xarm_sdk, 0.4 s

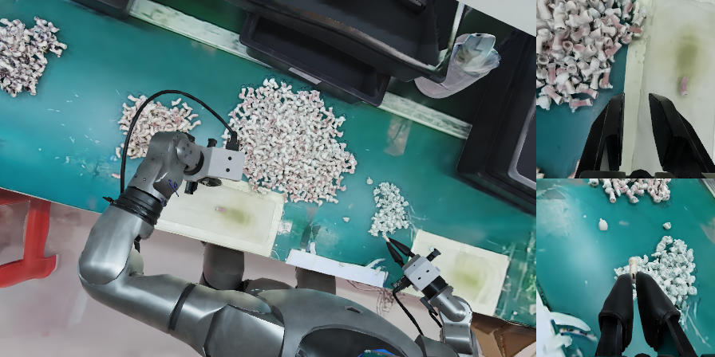R 143 -193 55, 50 59 -63, 85 -46 25, 4. L 179 198 48, -8 -56 -82, -98 -9 16, 20. Camera 162 241 735, 6 -20 -98, 27 -94 20
right.set_servo_cartesian([142.8, -192.5, 55.3, 157.9, -47.4, 78.5])
right.set_gripper_position(47)
left.set_servo_cartesian([179.0, 198.3, 48.2, 168.8, -32.8, -78.6])
left.set_gripper_position(206)

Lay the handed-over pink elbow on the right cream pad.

right.set_servo_cartesian([144.7, -258.5, 54.9, 165.8, -46.7, 60.8])
right.set_gripper_position(16)
left.set_servo_cartesian([189.6, 220.5, 42.8, 175.3, -28.8, -87.0])
left.set_gripper_position(205)
